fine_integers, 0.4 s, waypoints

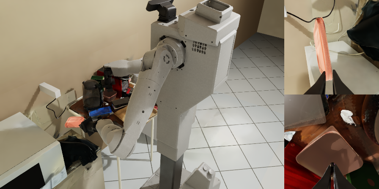R 665 -94 98, 13 -11 -99, 63 77 0, 4. L 441 385 176, 91 4 -41, -41 -2 -91, 10. Base. Head -12 65. Camera -685 1224 1337, 50 -65 -56, -79 -61 0
66482,-9418,9842,10044,28094,-889,423,44082,38520,17615,-15400,14704,-9614,1043,0,0,0,-2064,11282

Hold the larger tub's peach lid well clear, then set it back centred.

66853,-9662,9045,10160,28057,-676,0,44074,38539,17574,-15395,14721,-9612,0,-26,0,-4,-2064,11272
